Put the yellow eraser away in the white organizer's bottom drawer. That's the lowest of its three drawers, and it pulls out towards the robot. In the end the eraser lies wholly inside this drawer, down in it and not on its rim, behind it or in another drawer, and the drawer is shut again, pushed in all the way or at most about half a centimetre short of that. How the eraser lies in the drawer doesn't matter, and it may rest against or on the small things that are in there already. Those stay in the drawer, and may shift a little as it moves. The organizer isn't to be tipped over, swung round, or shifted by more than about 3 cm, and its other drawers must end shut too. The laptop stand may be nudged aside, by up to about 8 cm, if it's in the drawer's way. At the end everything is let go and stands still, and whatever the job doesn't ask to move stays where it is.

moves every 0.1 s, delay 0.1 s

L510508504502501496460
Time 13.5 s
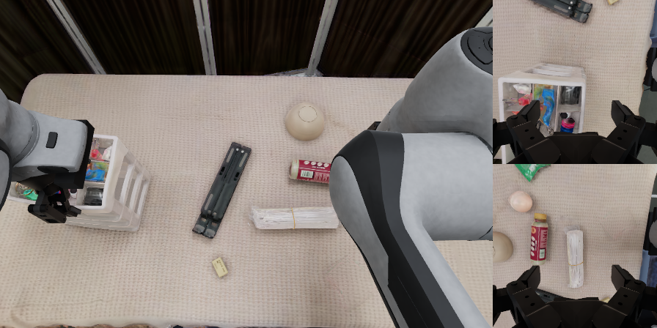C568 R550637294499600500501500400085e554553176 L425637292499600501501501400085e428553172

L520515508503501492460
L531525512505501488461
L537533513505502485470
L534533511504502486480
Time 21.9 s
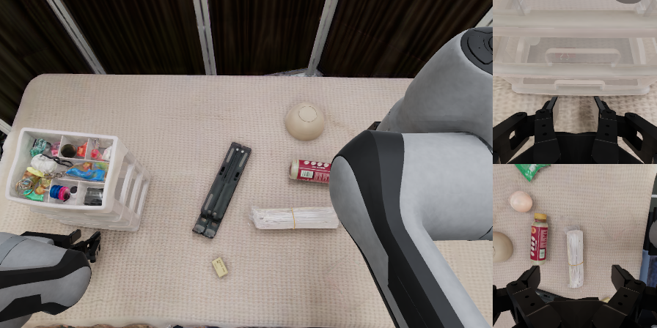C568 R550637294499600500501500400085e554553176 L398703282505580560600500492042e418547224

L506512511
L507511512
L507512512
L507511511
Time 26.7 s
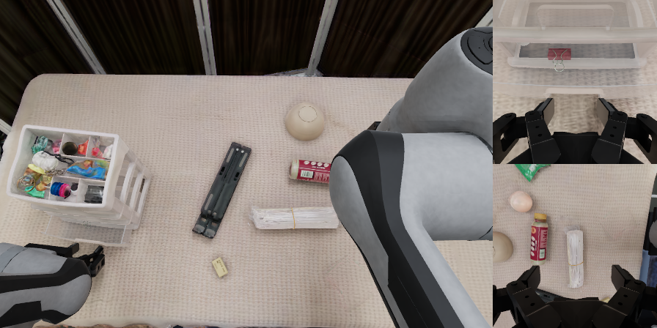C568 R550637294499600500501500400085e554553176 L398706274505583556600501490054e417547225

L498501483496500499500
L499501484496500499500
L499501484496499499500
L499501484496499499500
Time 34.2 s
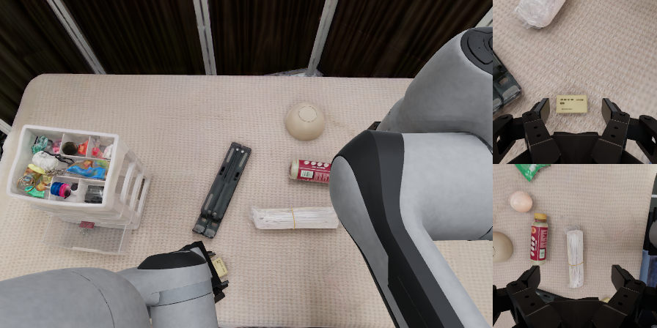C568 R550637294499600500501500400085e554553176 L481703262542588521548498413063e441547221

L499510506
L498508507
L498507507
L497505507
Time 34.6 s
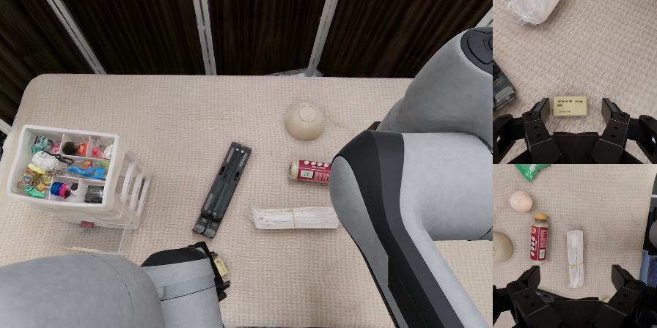C568 R550637294499600500501500400085e554553176 L482706262542588520548498412063e444548224

L497503507
L496502507
L496501507503499501500
L496501507503499500500
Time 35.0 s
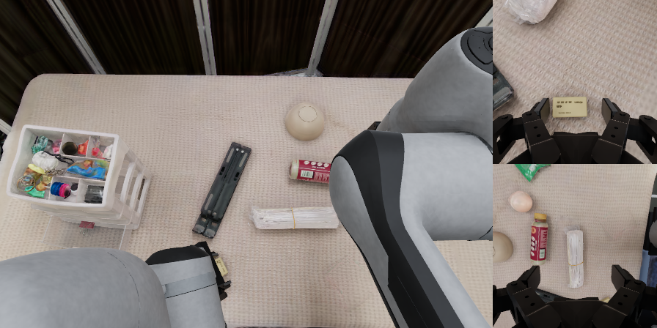C568 R550637294499600500501500400085e554553176 L482707262542589520548498412063e445548226

L496500506
L496500506
L497500504
L498500501
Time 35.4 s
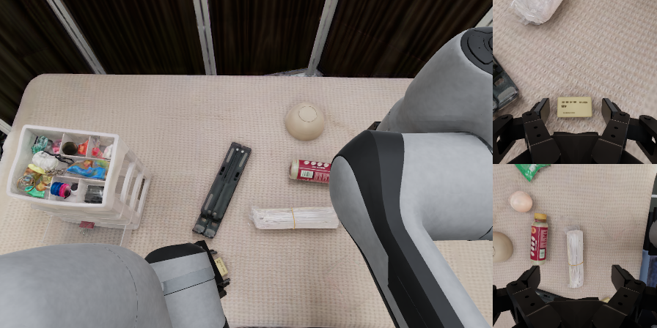C568 R550637294499600500501500400085e554553176 L481707264542588522548499412063e444549226

hold
hold
hold
hold
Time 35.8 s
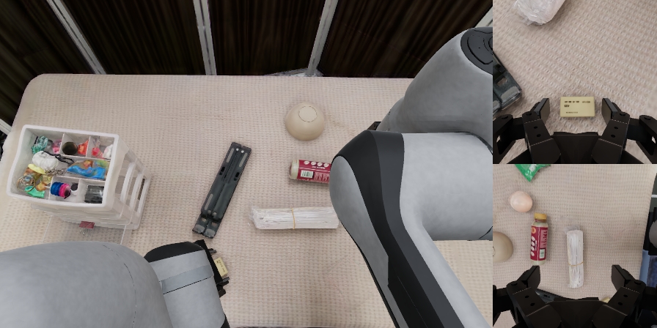C568 R550637294499600500501500400085e554553176 L481707264541588523548500412063e444549227

L500500499500500500460
L500500499500500500460
L500500499500500500460
L500500499500500500460
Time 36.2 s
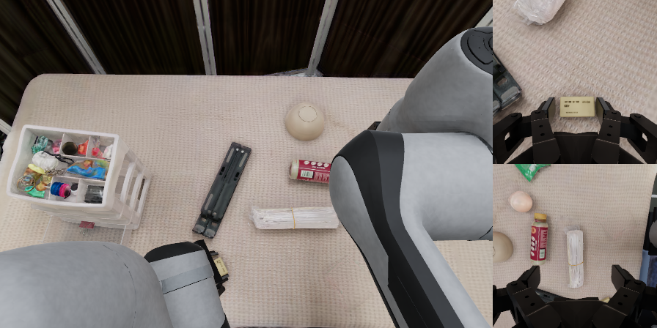C568 R550637294499600500501500400085e554553176 L481707264541588523548500413045e444549227

L501500499500500500460
L501500499499500500460
L501500499499500500460
hold
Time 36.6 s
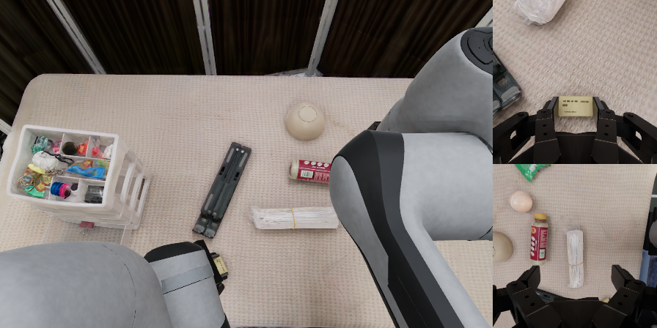C568 R550637294499600500501500400085e554553176 L481707264541588523549500413040e444548226

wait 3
L498489500500498500490
L496478501501497500490
L487469504502493500490
L479462507503490500490
L467464509503487501490
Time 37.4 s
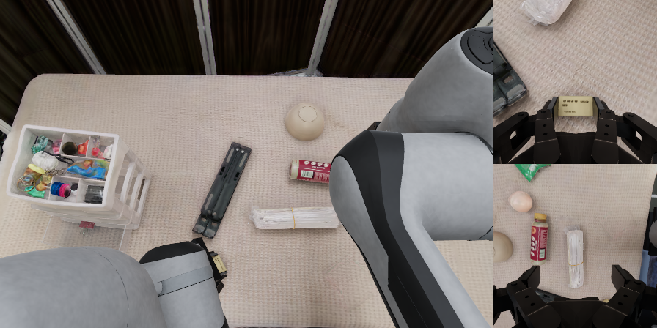C568 R550637294499600500501500400085e554553176 L479704265540589524552500415040e442548224

L457468510503485501490
L463476508503487500490
L459480509503486500490
L456483510503485501490
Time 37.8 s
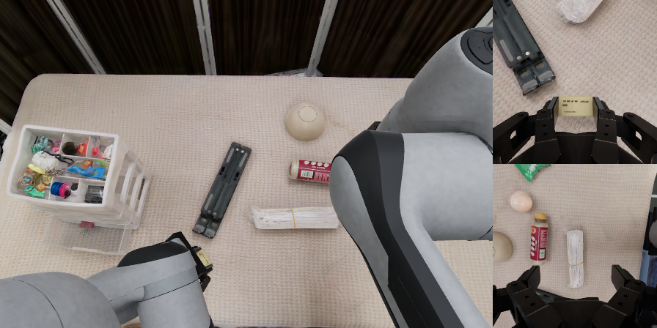C568 R550637294499600500501500400085e554553176 L470698268535589530563501422040e434545215

L463485509502488501490
L460485510502486501490
L457484510502485501490
L463486508502488501490
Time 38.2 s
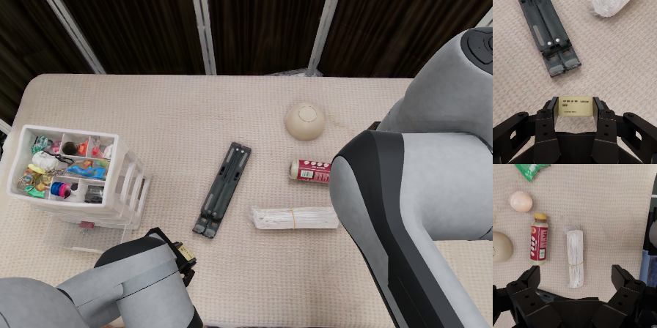C568 R550637294499600500501500400085e554553176 L460695270529589534572503431040e430545211

L459486508502486501490
L456485508502484500490
L465487506502487500490
L462486506503485499490e486502471
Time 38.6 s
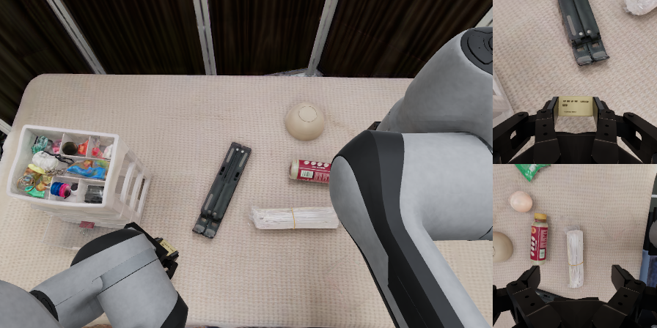C568 R550637294499600500501500400085e554553176 L449693273523590538581504441040e426545207

L458486505503484499490
L466488503503487499490
L462488503503486499490
L459488504503484499490
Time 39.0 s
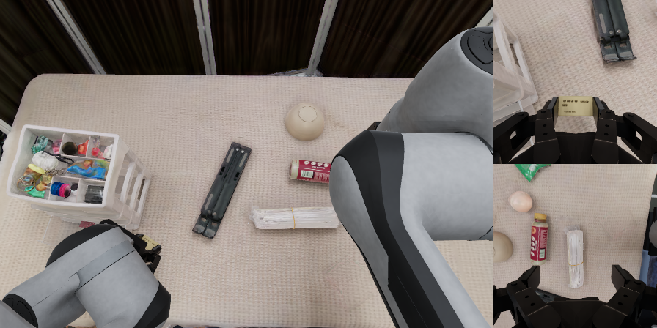C568 R550637294499600500501500400085e554553176 L439691275518589542588504453040e424545203

L453489504502483500490
L451490505503483500490
L451491505503484500490
L452492505503484500490
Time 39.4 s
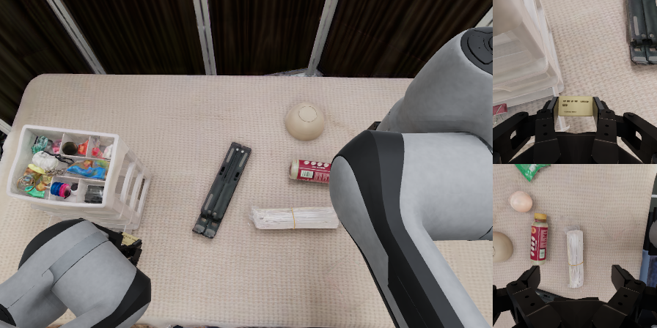C568 R550637294499600500501500400085e554553176 L427689277512588545594504467040e422545200

L455495506502486499490
L457498507503487499490
L461503509503488498490
L464508509503489497490e493499519
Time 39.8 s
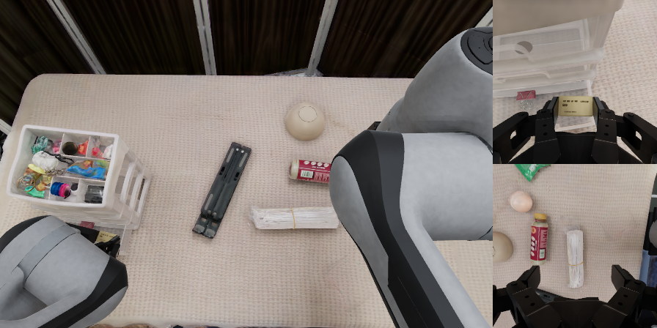C568 R550637294499600500501500400085e554553176 L415689278506587548598503481040e421545200

L472516509502493497490e495498532
L478522509502496498490
L486526510502498499490
L489527509
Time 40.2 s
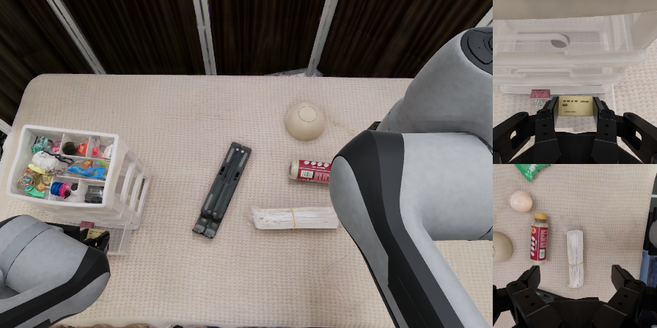C568 R550637294499600500501500400085e554553176 L409692280506585552599499489040e420545205

L491522507
L492520508501499501490
L492516508
L492514508503499502490
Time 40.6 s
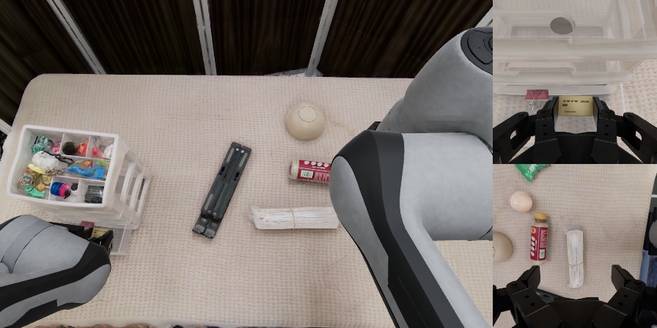C568 R550637294499600500501500400085e554553176 L408698282508585552599498489040e421545216

L492512507502499502490
L492511507502499502490
L493510507
L493509507
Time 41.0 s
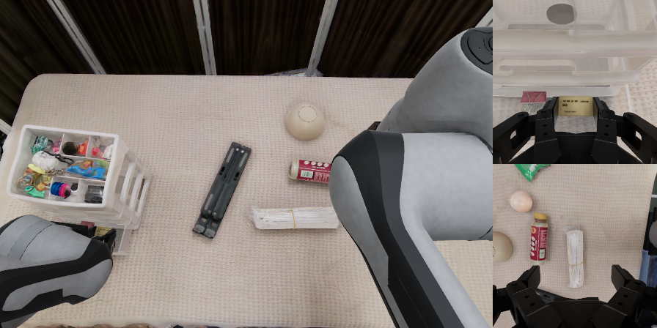C568 R550637294499600500501500400085e554553176 L408702283508584553599498488040e421546222

L493508506
L493507505
L493504504
L493502503
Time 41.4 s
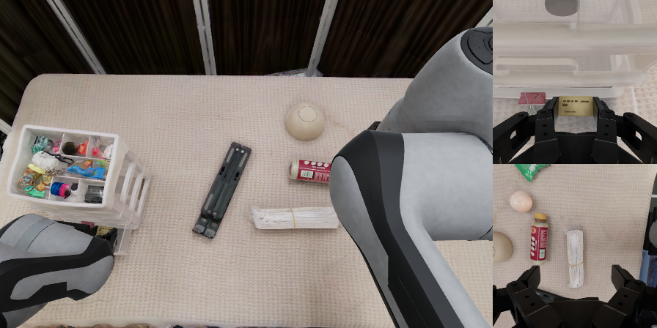C568 R550637294499600500501500400085e554553176 L408704284508584553599498489040e421547227

L494501503
L494500503
L494500503
L495500503
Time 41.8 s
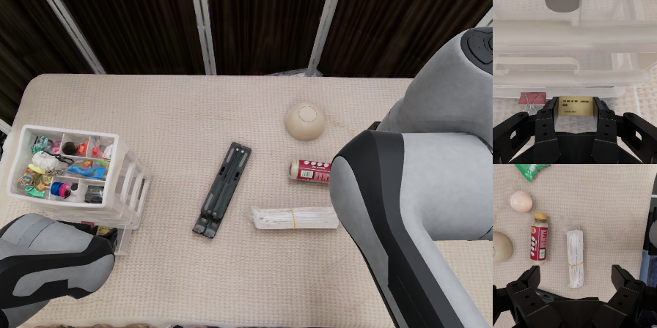C568 R550637294499600500501500400085e554553176 L408704284507584553599498489040e422547228

L496500502
L497500501
hold
hold
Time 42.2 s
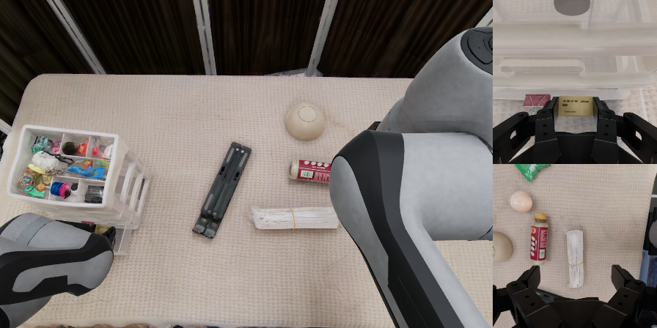C568 R550637294499600500501500400085e554553176 L406704285506584554599500489040e421547228

hold
hold
L501500500500500500514
L501500500500500500510
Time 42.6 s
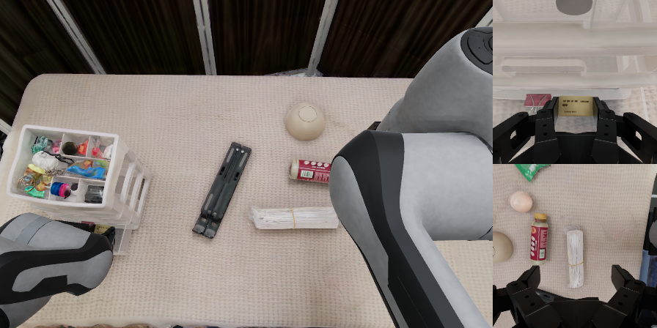C568 R550637294499600500501500400085e554553176 L406704285506584554599500489040e421547228

L501500500500500500510
hold
hold
hold
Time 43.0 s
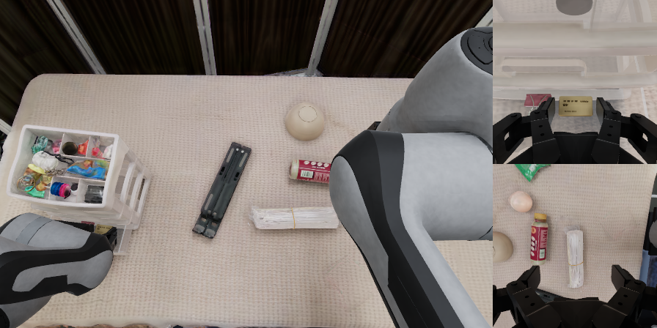C568 R550637294499600500501500400085e554553176 L406704285506584554599500490050e421547227

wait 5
L501490496499500500500
L500481492498500500500
L497472487496500501500
L496463485495500501500
L494460482495499501500
L493459480494498502500
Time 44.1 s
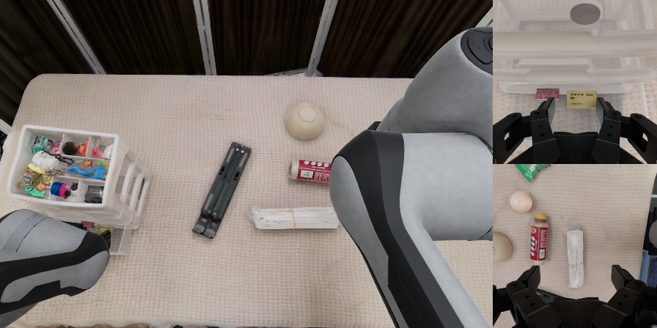C568 R550637294499600500501500400085e554553176 L403700282503587549599502490050e421546221

L492468473494498502500
L491476468493498502500
L490487464493498502500
L491494464493498502500
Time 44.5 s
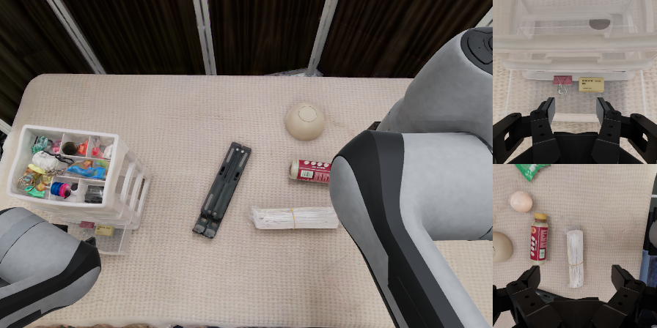C568 R550637294499600500501500400085e554553176 L399692275499591542599506491050e418545207

L495497473495499501500
L499505481497500499500e487503489
L501510488499501497500
L501513491499501497500
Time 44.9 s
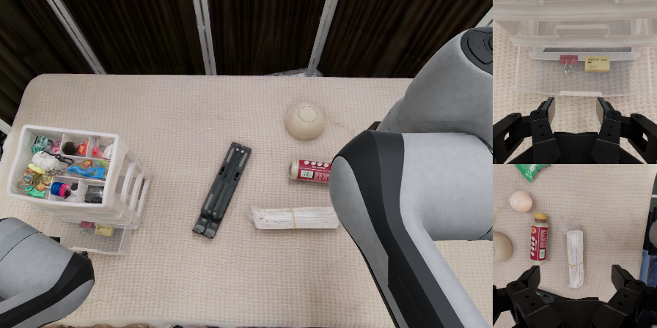C568 R550637294499600500501500400085e554553176 L396692268497593538599506492050e415546202

L502511495
L503512497499502498500
L504512498499502498500
L503513498499502498500
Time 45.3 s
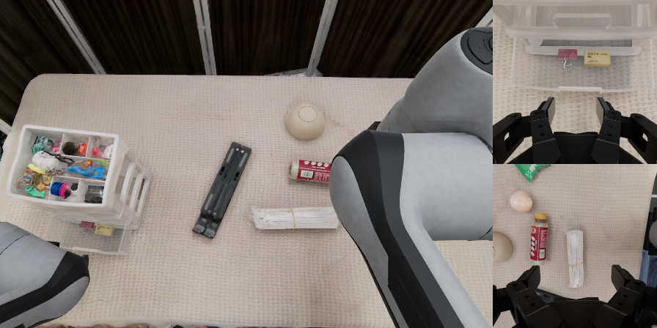C568 R550637294499600500501500400085e554553176 L396695267500592538600504492050e414546204

L502513498
L501513498499502498500
L501513498499502498500
L500510498
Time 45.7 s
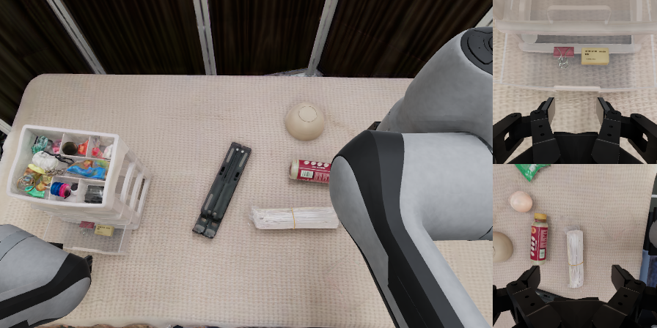C568 R550637294499600500501500400085e554553176 L397698267502592538600502491050e414546208

L501506498
L501504499
L501502500
hold
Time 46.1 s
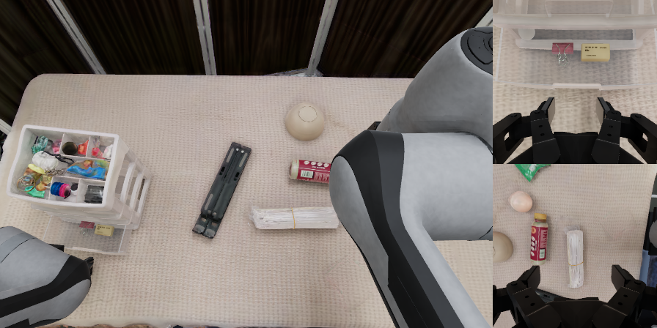C568 R550637294499600500501500400085e554553176 L397700266502592538600501491050e415546211

hold
hold
hold
hold
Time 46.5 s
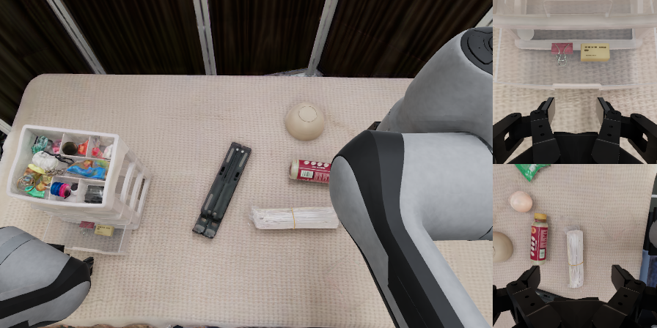C568 R550637294499600500501500400085e554553176 L397700266503593538599501489050e414546211

hold
hold
hold
hold
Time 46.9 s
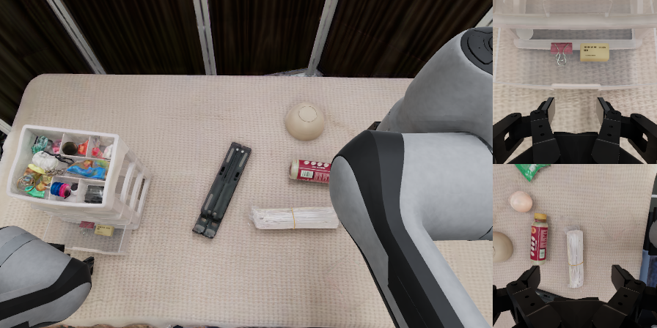C568 R550637294499600500501500400085e554553176 L397700266503593537599501490050e414546212

L502501508504500499500
L503503516507500498500
L503503525510500498500
L501503530512500499500
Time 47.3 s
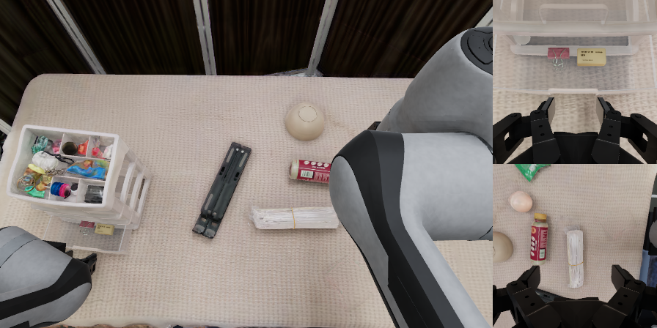C568 R550637294499600500501500400085e554553176 L399701269506591541599499489050e415546213

L499502532513500501500
L496502530512499502500
L494501526510499502500
L493501517507499503500
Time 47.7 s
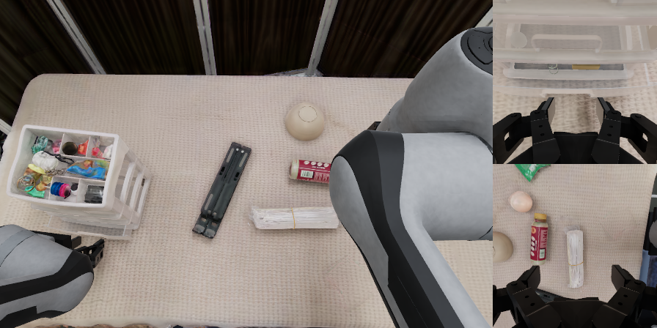C568 R550637294499600500501500400085e554553176 L401701278508585552599497489050e416546218

L493500514505500503500
L493500513504500503500
L493499514504499503500
L494499512504499503500
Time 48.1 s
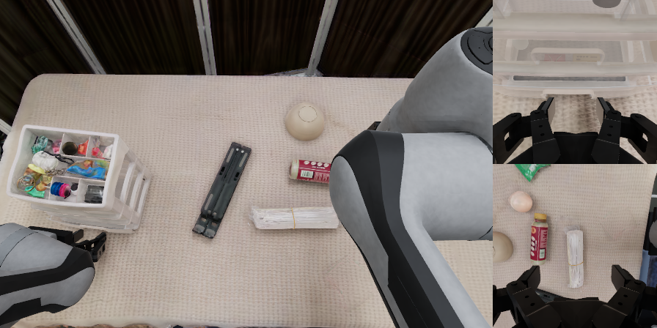C568 R550637294499600500501500400085e554553176 L401702282509583556599497489050e417546221

L494499512503499503500
L495499512502500503500
L496499513502500503500
L496499512502500503500
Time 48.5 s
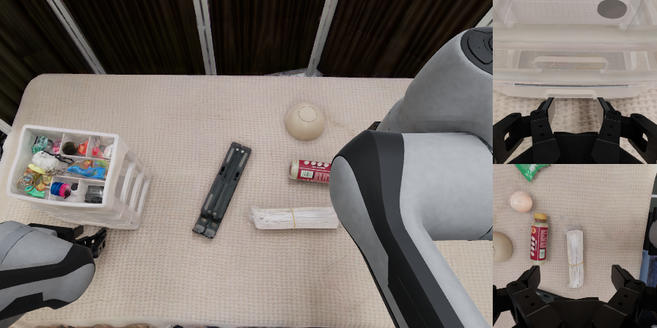C568 R550637294499600500501500400085e554553176 L401702284508581557599498489050e418547223

L497499509
L497499507
L497499505
L498499504
